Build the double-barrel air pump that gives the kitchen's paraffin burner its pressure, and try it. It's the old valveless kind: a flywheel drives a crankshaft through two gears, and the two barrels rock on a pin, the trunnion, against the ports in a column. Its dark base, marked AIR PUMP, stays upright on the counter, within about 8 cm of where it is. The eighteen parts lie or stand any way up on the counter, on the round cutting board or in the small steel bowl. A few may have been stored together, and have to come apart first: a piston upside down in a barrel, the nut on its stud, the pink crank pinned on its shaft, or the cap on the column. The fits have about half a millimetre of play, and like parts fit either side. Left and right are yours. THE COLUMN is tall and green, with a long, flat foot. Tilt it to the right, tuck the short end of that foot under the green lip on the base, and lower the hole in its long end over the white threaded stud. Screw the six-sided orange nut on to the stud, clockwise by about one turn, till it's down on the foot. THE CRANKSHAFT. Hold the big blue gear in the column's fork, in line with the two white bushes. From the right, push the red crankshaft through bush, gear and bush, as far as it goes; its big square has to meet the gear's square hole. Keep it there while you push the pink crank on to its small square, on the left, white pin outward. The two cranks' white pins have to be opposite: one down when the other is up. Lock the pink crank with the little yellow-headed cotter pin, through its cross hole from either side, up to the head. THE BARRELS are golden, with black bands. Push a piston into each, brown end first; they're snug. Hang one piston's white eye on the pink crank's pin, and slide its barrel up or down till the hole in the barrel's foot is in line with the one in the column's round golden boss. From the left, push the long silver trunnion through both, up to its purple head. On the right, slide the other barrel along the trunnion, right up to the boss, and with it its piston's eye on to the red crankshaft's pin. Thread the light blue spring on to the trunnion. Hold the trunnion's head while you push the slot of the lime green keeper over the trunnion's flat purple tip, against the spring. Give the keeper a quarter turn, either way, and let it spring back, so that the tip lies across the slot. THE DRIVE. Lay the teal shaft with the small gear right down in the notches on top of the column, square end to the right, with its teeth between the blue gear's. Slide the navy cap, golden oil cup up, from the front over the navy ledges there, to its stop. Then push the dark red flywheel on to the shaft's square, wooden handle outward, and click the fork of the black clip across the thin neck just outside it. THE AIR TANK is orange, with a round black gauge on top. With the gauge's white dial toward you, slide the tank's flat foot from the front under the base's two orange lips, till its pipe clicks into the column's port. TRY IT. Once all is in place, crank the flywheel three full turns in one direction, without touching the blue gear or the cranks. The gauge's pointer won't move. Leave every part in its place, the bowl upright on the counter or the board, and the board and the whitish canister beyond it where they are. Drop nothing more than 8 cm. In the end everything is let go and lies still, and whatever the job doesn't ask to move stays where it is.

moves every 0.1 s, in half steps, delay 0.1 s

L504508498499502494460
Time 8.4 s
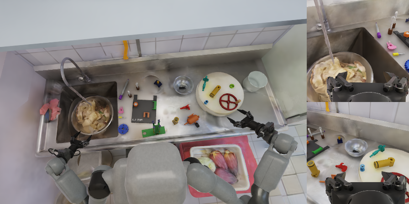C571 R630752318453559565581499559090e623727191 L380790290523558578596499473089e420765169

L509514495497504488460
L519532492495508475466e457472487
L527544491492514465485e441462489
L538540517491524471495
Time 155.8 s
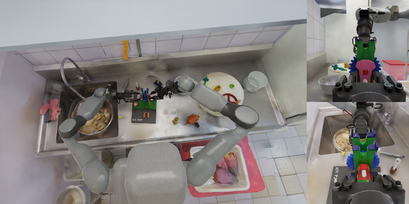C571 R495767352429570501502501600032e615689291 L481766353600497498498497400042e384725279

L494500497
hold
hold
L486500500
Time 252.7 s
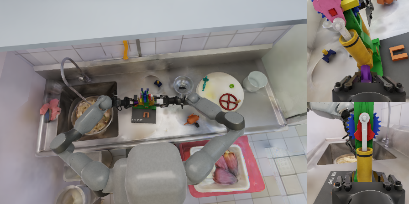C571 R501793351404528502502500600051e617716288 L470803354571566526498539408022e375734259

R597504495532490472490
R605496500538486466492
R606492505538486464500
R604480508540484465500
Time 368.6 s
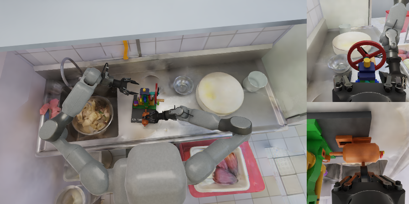C571 R483796319414550503497500400016e622714283 L479738354586550499498502400068e377705275

hold
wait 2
R501500506
R503500512500502498490
R502500514
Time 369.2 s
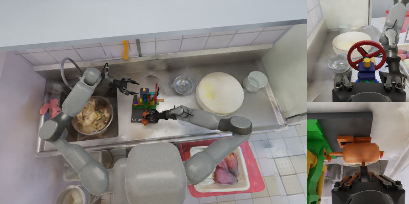C571 R483796320414551503496500400016e622714283 L479738354586550499498502400068e377705275

R500500514
R500500516
R500500514
R502500516
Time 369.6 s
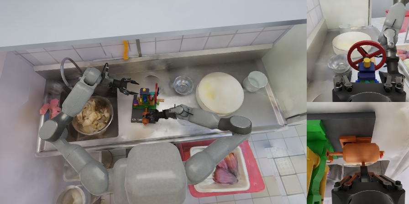C571 R483796322414551503497500400016e621713284 L479738354586550499498502400068e377705275

R502500520
R502500520
R502500518
R502500516
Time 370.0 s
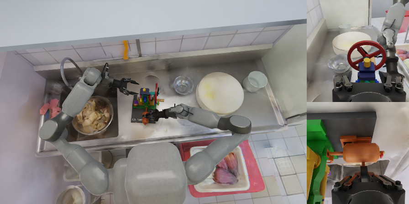C571 R483796322414551502497499400016e621713284 L479738354586550499498502400068e377705275

R502500516
R502500516
R502500516
R502500516
R502500516
R502500516
R502500516
R502500516
R502500516
R502500516
R503500510
R502500504
R502500502
R502498502
R502498500
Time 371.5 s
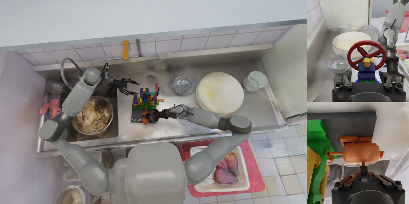C571 R483796322414551503496500400016e621713284 L479738354586550499498502400068e377705275

R502498502
R501498506502500500490
R501498510
R500498514
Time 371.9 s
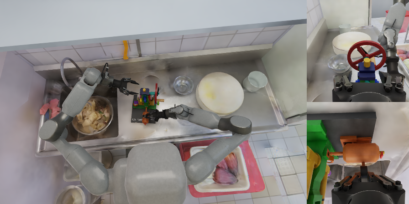C571 R483796322414551503496500400016e621713284 L479738354586550499498502400068e377705275

R500498516
R499498510
R497498506
R498498504
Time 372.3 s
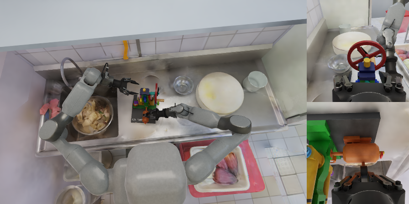C571 R484796324414552504496500400016e621713284 L479738354586550499498502400068e377705275

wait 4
R497500506
R499500510500500498490
R499500512
R500500514
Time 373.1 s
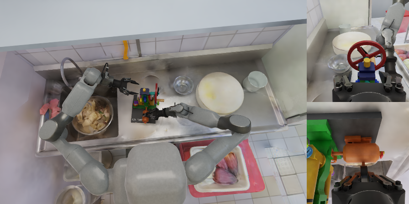C571 R483796326415552504496501400016e620713285 L479738354586550499498502400068e377705275

R501500512
R502500516
R502500520
R502500520
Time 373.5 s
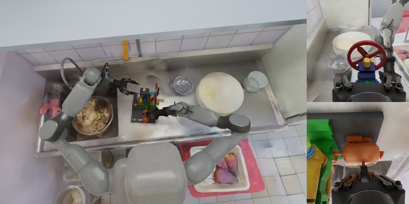C571 R483796326415552502497500400017e620713286 L479738354586550499498502400068e377705275

R502500518
R502500518
R502500520
R502500520
R502500518
R502500518
R502500520
R502500520
R502500518
R502500518
R502500520
R502500520
R500500514
R501500508
R500498504502500500490
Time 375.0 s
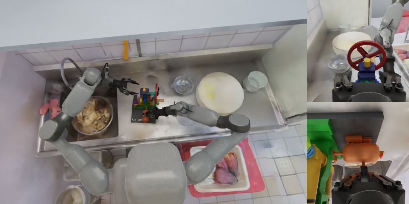C571 R483796326415552502498499400017e620713286 L479738354586550499498502400068e377705275

R500498498
R500498502
R500498504
R501498508
R501498510
R500498514
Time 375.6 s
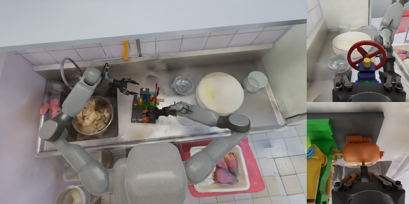C571 R483796326415552501498500400017e620713286 L479738354586550499498502400068e377705275

R502498518
R502498520
R501498522
R501498522
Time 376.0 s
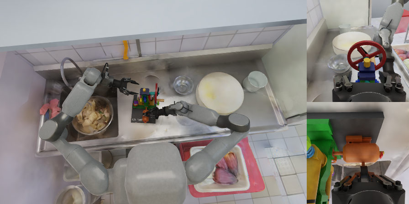C571 R483796326415552500499499400017e619713287 L479738354586550499498502400068e377705275

R501498522504504500490
R501498522504506500490
R501498522504506500490
R501498522504504500490
R501498522
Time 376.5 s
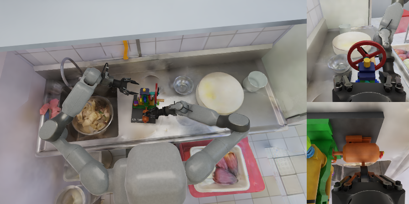C571 R483796326414552500499499400017e619713287 L479738354586550499498502400068e377705275

R501498522
R501498522
R501498522
R501498522
R501498522
R501498522
R501498522
R502498514
R503498508502502500490
R504498504502502502490
R504498502
R502500502502500504490
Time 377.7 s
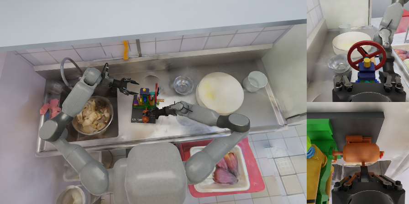C571 R483796326414551500499499400017e619713286 L479738354586550499498502400068e377705275

R502500502501500506490
R500498504
R496498504
R496496502500500496490
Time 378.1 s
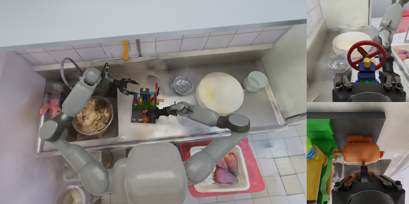C571 R484796326413549501499500400017e620713286 L479738354586550499498502400068e377705275

R496496502501500494490
R496496502501500494490
R496494502501500494490
R498496502
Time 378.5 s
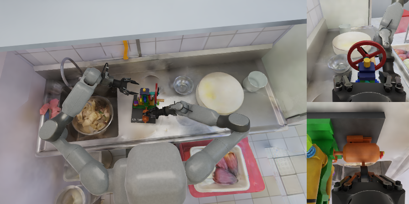C571 R483796326415553501499500400017e619712287 L479738354586550499498502400068e377705275

R500498502
hold
R500498502502500504490
R500498504
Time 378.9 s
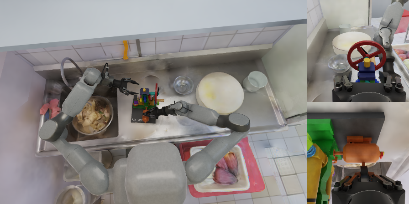C571 R483796326415553501499500400017e619712287 L479738354586550499498502400068e377705275

R499498506500502504490
R499498510
R500498516
R500498518
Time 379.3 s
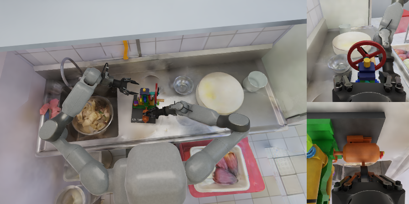C571 R483796326414552500499499400017e619712287 L479738354586550499498502400068e377705275

R502498520
R502498520
R502496520
R502496520
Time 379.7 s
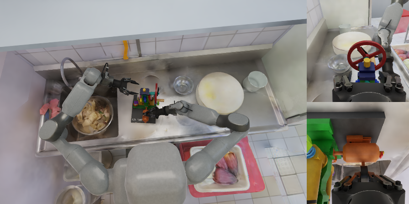C571 R483796326414551499500499400017e619712287 L479738354586550499498502400068e377705275

R502498520
R502498520
R502496520
R502496520
R502498520
R502498520
R502498520
R502496520
R502496520
R502498520
R500498514
R501500506504502500490
R500500504504502502490
R500500502
R500498502500500504490
R500498502499500506490
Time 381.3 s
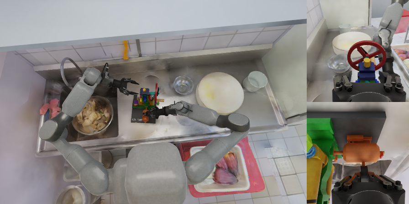C571 R483796326414550500500500400017e619713287 L479738354586550499498502400068e377705275

R500496502
R500494502
R500494502500502498490
R500494502501502494490
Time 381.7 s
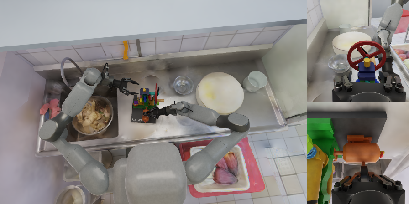C571 R483796326413549500499500400017e619713287 L479738354586550499498502400068e377705275

R500496502501500494490
R498496502500500496490
R498498502500500496490
R496500502
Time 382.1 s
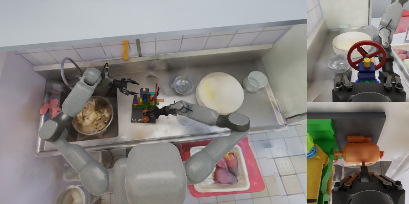C571 R484796326415552500499500400017e619712287 L479738354586550499498502400068e377705275

R496498502
R496498502
R498498504502500504490
R498496504501500506490
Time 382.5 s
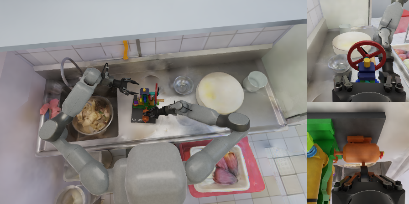C571 R483796326415552500500500400017e619712287 L479738354586550499498502400068e377705275

R499496508
R501498512
R500498514
R500498518
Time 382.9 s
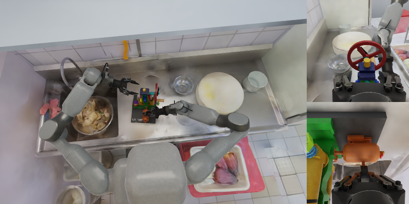C571 R483796326414551499500499400017e619712288 L479738354586550499498502400068e377705275

R500498516
R502498516
R502496516
R502498516
R502498516
R502498516
R502498516
R502498516
R502498516
R502498516
R502498516
R502498516
R502496516
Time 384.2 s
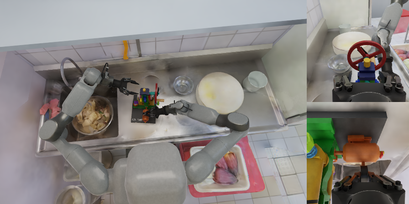C571 R483796327414551499501499400018e618712288 L479738354586550499498502400068e377705275

R502496514
R501498512
R501498512
R501498512
R501498512
R501496512
R501496512
R501498512
R501498510
R501496510
R501496510
R501498510
R501498510504504500490
R501498510
R501498510504502500490
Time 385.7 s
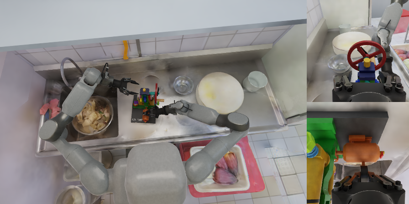C571 R483796327414551500500500400017e618712288 L479738354586550499498502400068e377705275

R503498510504502500490
R503498510506502501490
R501498510
R501500508
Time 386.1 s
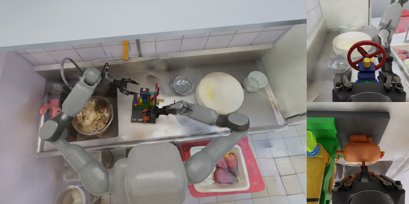C571 R483796328414551501500502400017e619712288 L479738354586550499498502400068e377705275

R501500508
R501498508
R501500508
R501500508
R501500508
R501500508
R501500508
R501498508
R501500508
R501500508
R501500508
R501500508
R501500508
R501500506 L493500489502502504500
R500500502 L489498477503504506500
R500500502502502498514 L476510447508510517500
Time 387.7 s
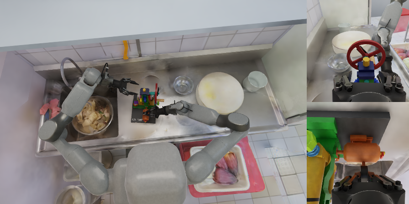C571 R483796328414551502500503400017e619712287 L477738353585552499497503400068e375704273

R502500504502502498514 L469524422509514525500
R502500502502500500512 L471560418505512529500
R501502494 L477594425500510530500
R501504492 L483624442495504528500
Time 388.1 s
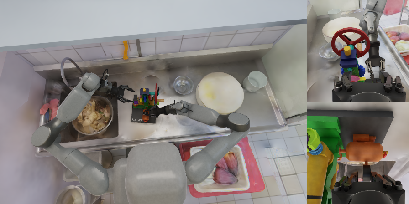C571 R483795329414551503499505400029e619712287 L471750339573568496489506401068e371702267

R501504494 L491632461493498523500
R501504494 L493642471493494521500e502548500
R500502496 L495642475496494520500e506558503
L501638476496496516500
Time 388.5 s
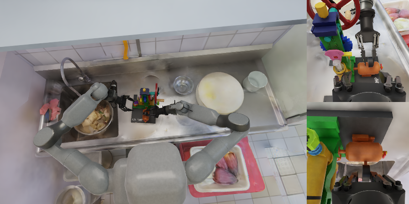C571 R483795329414551503499504400029e619712287 L468774334562578496492502400068e371707266

L499636476498496516500
R512494497 L495628475498496514500
R527486497 L495618473499496512500e510550499
R545470493498498500500 L498580482499498510500e508540499
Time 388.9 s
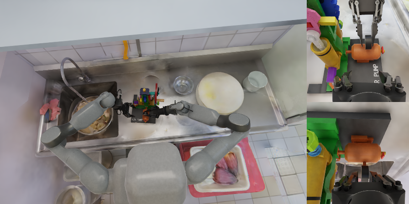C571 R485795328414551502499504400029e620711286 L467800331554584498495501400068e372715267

R558460489498496498500 L502550486497498506500
R568446468493486493513 L502518500
R571434442487476490513 L498508500
R571406458489476491510
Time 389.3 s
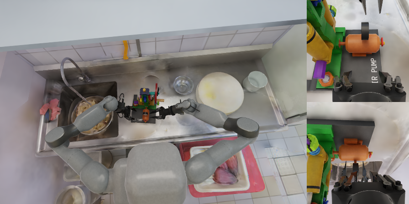C571 R497788320416554492508497400036e626706278 L467809328551586498496500400068e373720267

R571388476491480489500
R568374520499492490500
R563370550505500493500
R558392585511514491500
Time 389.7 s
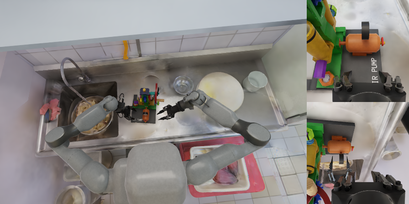C571 R513765317424561478520489403042e630699270 L467809328550586498496500400068e373720267

R556414609516522488500
R545452610516526486500
R534478607516526488500
R520498571511518491500
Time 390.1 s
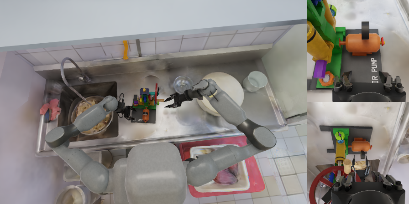C571 R523755338428569497502497400042e631696268 L467809328550586498496500400068e373720267

R511502546507510493500
R504502521502504496500 Le500490504
R499498510 Le500490504
R498498504
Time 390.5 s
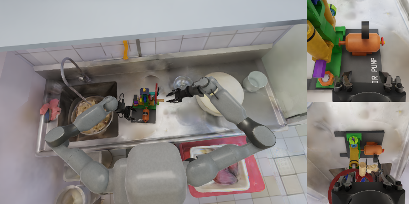C571 R524756343430571502497499400042e631695269 L467809328550586498496500400068e374720267

hold
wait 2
R492504501 L500510500
R486512500 L500522502
R476524497 L500538500
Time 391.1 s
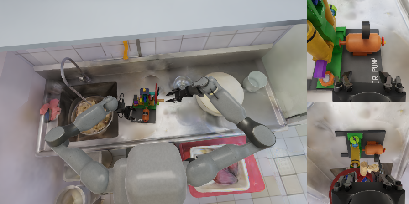C571 R523757345430571503496500400042e630695270 L467811329551586498496500400068e374720267

R469532492 L498546498
R463536492 L498538498
R463536492 L498524498
R471530492 L500514500
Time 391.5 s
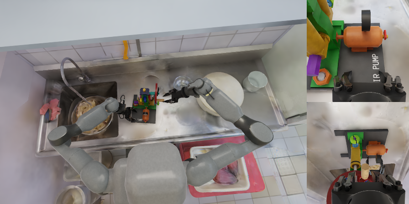C571 R517763345430571503496500400042e629695273 L467818329551586498496500400068e375722268

R477524491 L498512500
R487512492500498500460 L498510500
R493506493500498500460 L498510498
R496502496500500500469 L498510498
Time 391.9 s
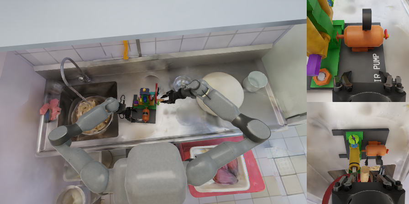C571 R515765344430571502497500400021e627695276 L467818329551586498496500400069e375723268

R498500498500500500480 L498510498
R496500496500498500480 L498510498
R496500496500498500480 L498510498
R498500496 L498510498
L498510498
L498510498
L498510498
L498510498
L498510498
L498510498
L498510498
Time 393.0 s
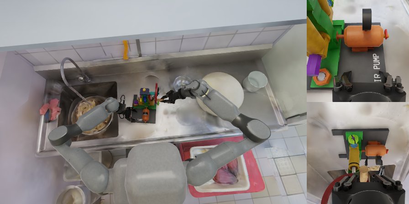C571 R514765344430571502497500400022e628695275 L467818329551586498496500400069e375723268

R499492488 L498510498
R499482478 L498510498
R498464470 L498510498
R498452466 L498510498
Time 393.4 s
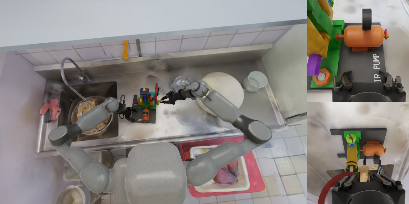C571 R514763340430572502497500400022e629695273 L467818329551586498496500400069e375723268

R497440475 L498510498
R498434486 L498510498
R498432502 L498510498
R496430514 L498510498
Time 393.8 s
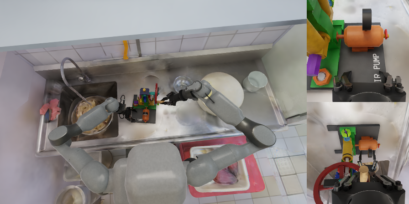C571 R515752336431572502497499400021e630693271 L467818329551586498496500400069e375723268

R496434530 L498510498
R497438542 L498510498
R498448554 L498510498
R498458566 L498510498
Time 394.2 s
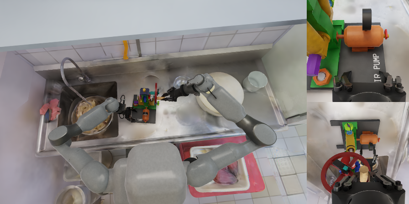C571 R515742341430572500498498400021e628690274 L467818329551586498496500400069e375723268

R499474576 L498510498
R500486583504504500490 L498510498
R499508574e469474541 L498510498
R498524564e469480539 L498510498
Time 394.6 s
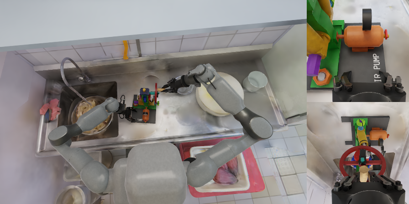C571 R515738355429571502497500400022e623687281 L467818329551586498496500400070e375723268

R499538556 L498510498
R498546548 L498510498
R498558536 L498510498
R499564526 L498510498
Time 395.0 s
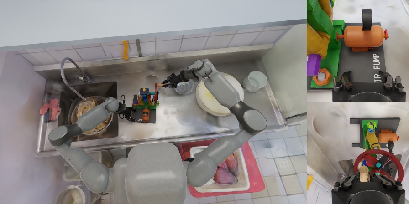C571 R515744364430571502497501400022e619685286 L467818329551586498496500400070e375723268

R499566510 L498510498
R498566500 L498510498
R498564484 L498510498
R497562473 L498510498
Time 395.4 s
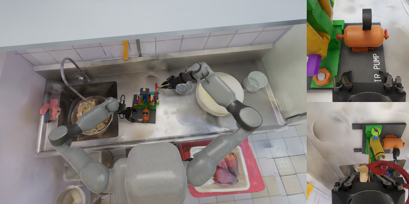C571 R515758365430571503497501400022e618689288 L467818329551586498496500400070e375723268

R497552459 L498510498
R498544451 L498510498
R499532441 L498510498
R497522437 L498510498
